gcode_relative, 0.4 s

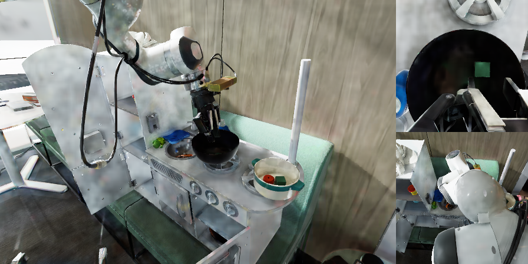R 496 -390 550, -19 -29 -94, -85 52 1, 42. Camera -162 -318 880, 90 -2 -43, -3 -100 0

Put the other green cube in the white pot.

G91 G1 X8.4 Y9.5 Z-0.6 A-0.4 B0.4 C-1.7 S41.5
